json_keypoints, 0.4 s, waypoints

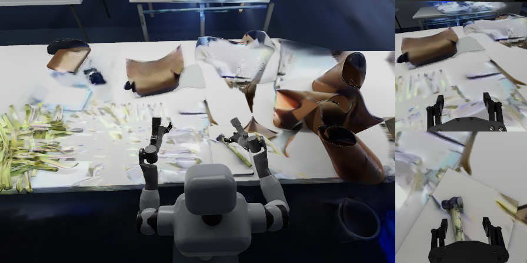R 556 -167 110, 64 33 -69, 49 -87 4, 65. L 572 231 245, 95 -14 -29, -15 -99 0, 72. Camera -177 43 1282, 55 -1 -83, -2 -100 -1
{"right": {"points": [478.7, -207.0, 193.0, 534.9, -129.9, 108.6, 576.7, -204.0, 111.7]}, "left": {"points": [458.5, 248.3, 279.6, 565.4, 185.7, 245.2, 579.1, 277.1, 245.6]}}

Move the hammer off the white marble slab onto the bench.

{"right": {"points": [499.1, -190.5, 200.5, 531.1, -116.4, 103.1, 580.5, -179.7, 104.2]}}
